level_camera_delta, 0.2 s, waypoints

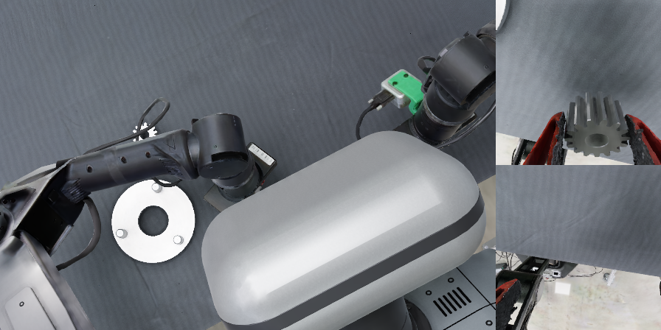R 253 881 167, 2 99 -16, 82 7 57, 92. L 3 958 102, 16 98 -13, 64 0 77, 42. Camera 1029, 0 99 15, 100 0 0

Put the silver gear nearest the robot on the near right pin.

L498498500500500500482
